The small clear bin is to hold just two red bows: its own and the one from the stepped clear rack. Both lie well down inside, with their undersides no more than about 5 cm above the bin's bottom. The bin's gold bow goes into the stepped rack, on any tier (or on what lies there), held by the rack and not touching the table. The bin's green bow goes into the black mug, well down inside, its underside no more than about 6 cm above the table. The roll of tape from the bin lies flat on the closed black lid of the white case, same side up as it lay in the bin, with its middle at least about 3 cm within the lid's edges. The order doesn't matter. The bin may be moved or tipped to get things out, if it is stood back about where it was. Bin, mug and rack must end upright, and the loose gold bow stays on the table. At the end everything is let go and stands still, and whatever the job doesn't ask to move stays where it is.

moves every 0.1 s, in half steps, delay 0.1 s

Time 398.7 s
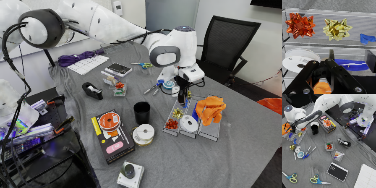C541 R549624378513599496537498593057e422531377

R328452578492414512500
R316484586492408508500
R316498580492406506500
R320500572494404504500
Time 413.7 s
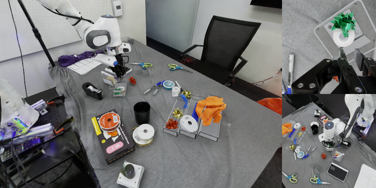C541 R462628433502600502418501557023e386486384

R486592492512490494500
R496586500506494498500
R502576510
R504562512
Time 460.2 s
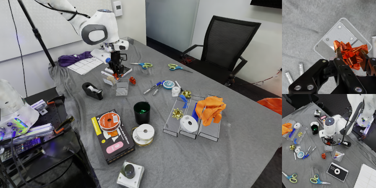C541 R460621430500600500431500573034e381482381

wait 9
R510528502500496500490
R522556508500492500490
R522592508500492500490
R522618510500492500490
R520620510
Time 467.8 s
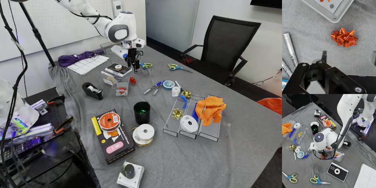C541 R481629454500600500443500582079e399500395

R496496498
R496496498
R496496498
R496496498
R496496498
R496496498
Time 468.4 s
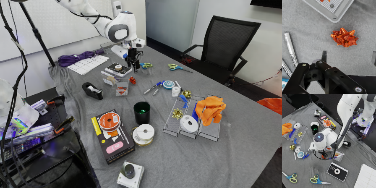C541 R481629454500600500442500582079e399500394

R496496498
R496496498
R496498498
R496498498
R496500498
R496500498
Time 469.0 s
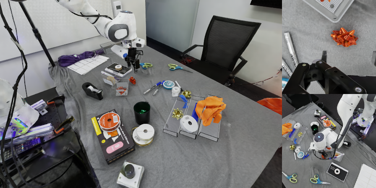C541 R481628454500600500442500582079e398500394

hold
hold
hold
hold
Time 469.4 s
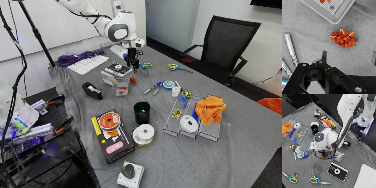C541 R480628454499600500442500582079e398500394

hold
R496532502
R490562504
R492594506
R502618510
R510616512
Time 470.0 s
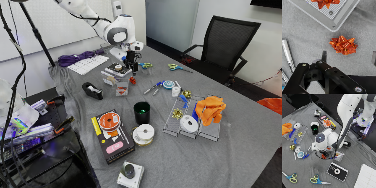C541 R477634453498600499442499582079e399501395

R516606512
R518584512
R522566512500502494500
R526544513500502494500
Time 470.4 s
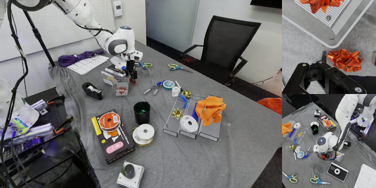C541 R475648453496600500442498582079e403507397

R526530513498502492500
R528522511498500492500
R526518511498500492500
R526518511498500492460
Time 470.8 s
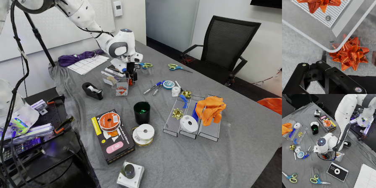C541 R475650453496600500442498582079e404509398

R526518511498500492460
R522518508498502494460
R514516506498502496460
R508510502500502498460
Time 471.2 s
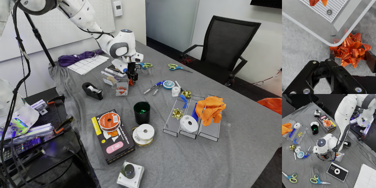C541 R477651454499600500442500582052e405511399

R504504500500500498460
R502498498500500500461
R500496498500500500471
R496496496500500500475
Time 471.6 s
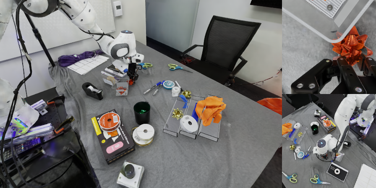C541 R479653455500600499442500582025e405512400

R496498496500500502475
R496498496500500502475
R496498498
R496498498
R496498498
R496498498
R496498498
R496498496
R496498498
R496498498
R494498498
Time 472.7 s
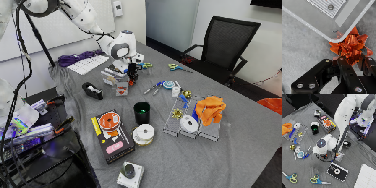C541 R479653454500600499443501582025e406512399

R494496500
R496496500
R496496500
R498496500
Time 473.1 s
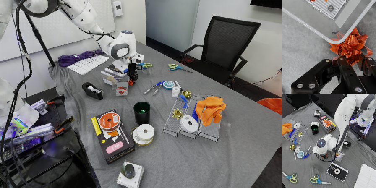C541 R478653454500600499443500582025e406512399

R498496500
R498496500
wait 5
R498480498
R500458500
R500408500500498500490
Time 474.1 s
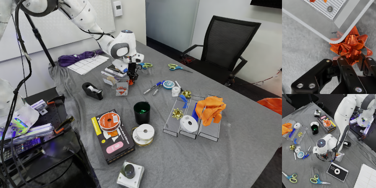C541 R478651454499600499443500582024e405511399

R498364500500496500490
R482338478500488500490
R467330455500482500490
R434376409502478500490
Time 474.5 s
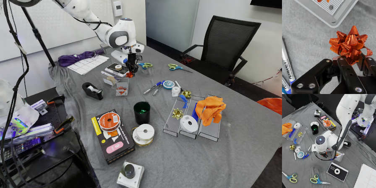C541 R479634454500600499440501580024e400502395

R407426374502476500490
R397476366502478500490
R403502376504484500490
R436508425506490496490
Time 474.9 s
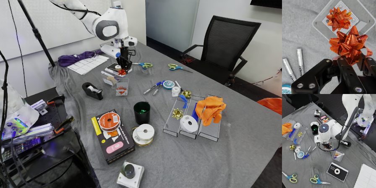C541 R468622437498600497431501572024e389488385

R467502467506496496490
R492496498508498494490
R506494514508500494490
R512496516508500494490
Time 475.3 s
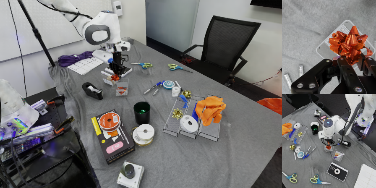C541 R460623428497600496428501570024e384483381

R514496514508500494490
R512498510506500496490
R508498506
R504500504
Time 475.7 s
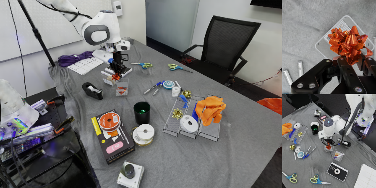C541 R461622430499600499428500570024e383483381

hold
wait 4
R504528500
R506554502
R506582502
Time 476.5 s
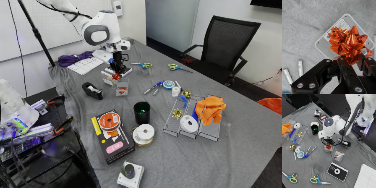C541 R462623430500600500428500570024e384484381

R506602502
R508598500
R512584498
R512564498
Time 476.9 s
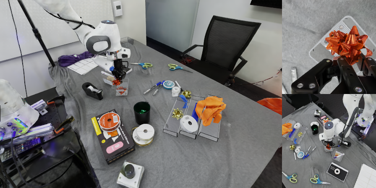C541 R460634431499600501429498570024e390488383

R514550498
R516532498494498496490
R516522500494500496490
R518516500494500498540
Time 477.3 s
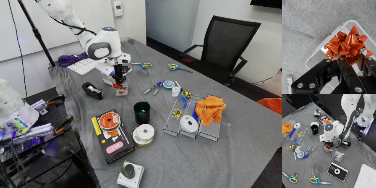C541 R460640430498600502429498570024e393491384

R516512502494500498540
R516512502494500498540
R514512500494500498540
R510512500494502498536
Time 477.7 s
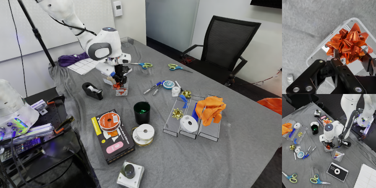C541 R461640430499600501428499570046e394491385

R506510502496502500527
R504506502498500500519
R502502502500500500510
hold
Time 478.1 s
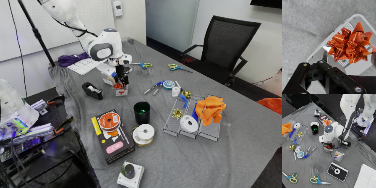C541 R462642431500600500428500570077e395492386

R498496498
R498496498
R496496498
R496496498
R496496498
R496496498
R496496498
R496496498
R496496498
R496496498
R496496498
R496496498
R496496498
R498498498
hold
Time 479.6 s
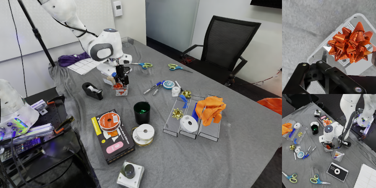C541 R462642430500600500428500570078e395492386

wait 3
R500480500
R500462500
R498412500
R496370500
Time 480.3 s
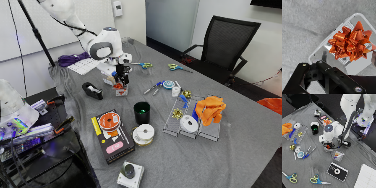C541 R462639430501600500429501570078e393491385

R494356498
R490356498
R486404498
R486450500
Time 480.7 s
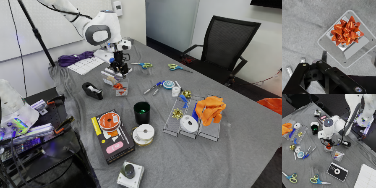C541 R464620430502600499429502571078e384483380

R486488502
R490506504502498506500
R494510506502498506500
R498506506
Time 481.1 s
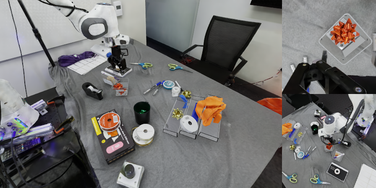C541 R462615429502600498429502571078e379481379

R500504508
R502504506
R504504506
R506504506
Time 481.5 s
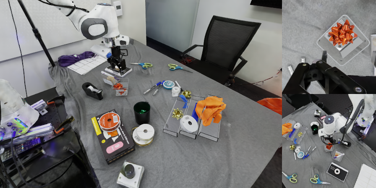C541 R461615430500600499429501570078e379481379

R506504504
R506502504
R506500502
hold
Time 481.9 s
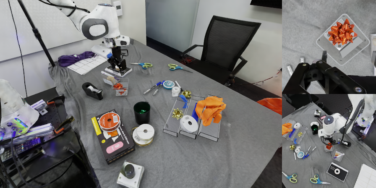C541 R461616430500600499429500570078e380481379

hold
hold
hold
hold
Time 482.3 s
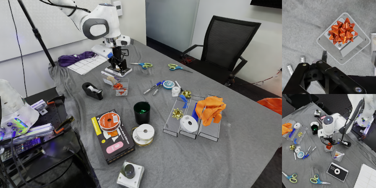C541 R462616430499600499429500570078e380481379

hold
hold
hold
hold
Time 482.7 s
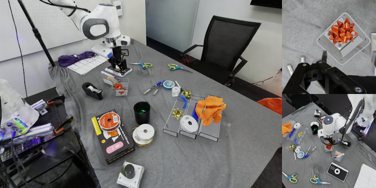C541 R462616430499600499429500570078e380481379

hold
hold
hold
hold
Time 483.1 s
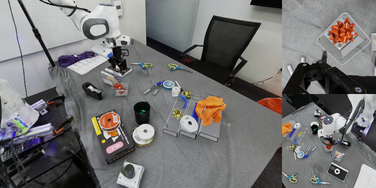C541 R462616430499600499429500570078e380481379

hold
hold
hold
hold
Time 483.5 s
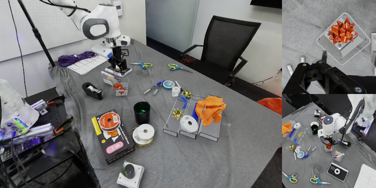C541 R462616430499600499429500570078e380481379

done
